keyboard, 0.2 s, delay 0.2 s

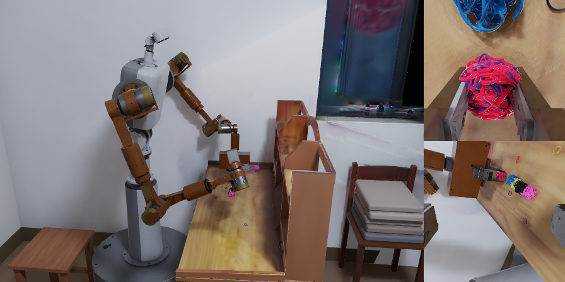R 109 690 1516, 9 47 88, 23 85 -48, 63. L 117 884 1831, 0 100 0, -100 0 9, 20. Camera 914, 0 34 94, 100 0 0

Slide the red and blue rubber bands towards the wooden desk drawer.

R> x1 L> f2 x2
